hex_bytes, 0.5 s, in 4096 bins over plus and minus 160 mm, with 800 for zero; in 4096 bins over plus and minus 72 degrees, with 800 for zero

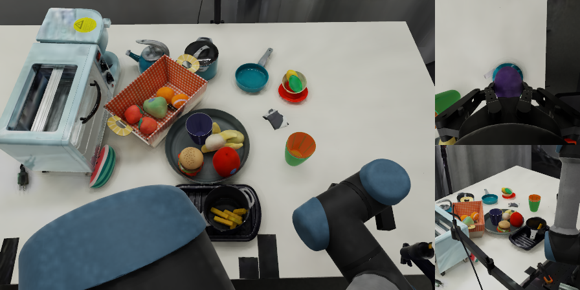R 280 746 171, 0 100 0, -8 0 -100, 55. Camera 811, 0 89 46, 100 0 0

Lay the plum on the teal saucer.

8037FD828800800800D3C
